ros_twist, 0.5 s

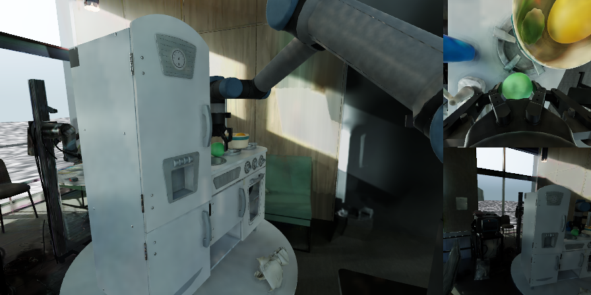R 688 -424 36, 0 0 -100, -99 -12 0, 67. Camera 303 447 207, 38 -91 -17, -92 -38 -1

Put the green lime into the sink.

twist: {linear: {x: -0.001, y: 0.000, z: 0.004}, angular: {x: 0.01, y: 0.00, z: 0.00}}
gripper: {position: 0.027}
